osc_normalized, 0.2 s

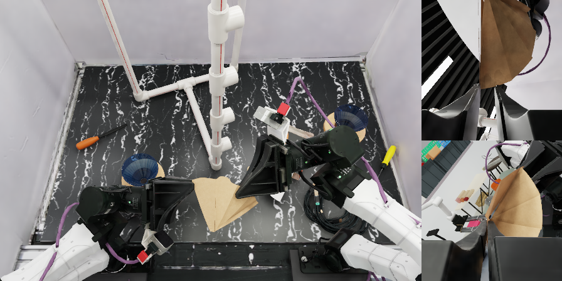R 63 -25 392, -34 93 12, 72 34 -61, 0. L 72 77 368, -21 -94 28, 51 -35 -78, 17. Camera -171 20 976, 50 2 -86, 1 -100 -2

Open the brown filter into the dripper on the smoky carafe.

[0.000, 0.000, 0.000, 0.000, 0.000, 0.000, 1.00, 0.000, 0.006, 0.003, -0.004, -0.004, 0.001, 0.60]
